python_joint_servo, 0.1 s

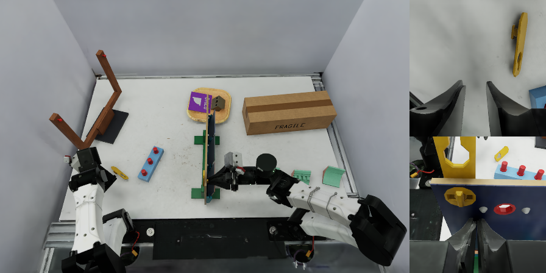R joints 46 60 20 33 -41 -3, 133 -1 173, 3 100 -9, 100 -4 -1, 0. L joints 20 48 33 -48 -13 -31, 161 389 76, 34 36 -87, 80 -60 6, 26. Camera -161 5 959, 51 1 -86, -1 -100 -2
right.servo_j([0.807, 1.054, 0.349, 0.578, -0.714, -0.060])
right.gripper.move(0.000)
left.servo_j([0.351, 0.835, 0.575, -0.844, -0.219, -0.535])
left.gripper.move(0.026)

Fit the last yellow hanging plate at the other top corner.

left.servo_j([0.057, 0.831, 0.581, -0.858, -0.281, -0.830])
